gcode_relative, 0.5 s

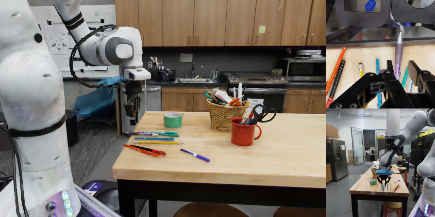R 371 82 60, -1 -1 -100, 87 49 -1, 26. Camera -199 -513 337, 76 60 -27, 62 -79 -1

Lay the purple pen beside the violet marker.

G91 G1 X-0.8 Y1.0 Z-17.3 A0.0 B0.0 C0.0 S25.6
